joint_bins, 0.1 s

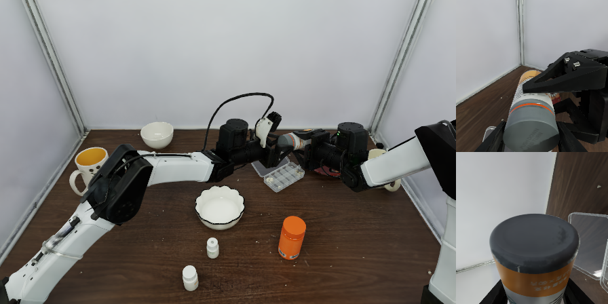R joints 16 109 51 45 -18 94, 480 -205 138, 80 56 -22, -26 -1 -97, 52. L joints -47 153 123 23 15 0, 468 -164 141, 47 -88 -12, -88 -47 3, 50. Camera -193 -8 648, 78 1 -63, 1 -100 0

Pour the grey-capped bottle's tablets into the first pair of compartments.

128 128 128 129 128 128 33 128 128 127 129 127 151 25
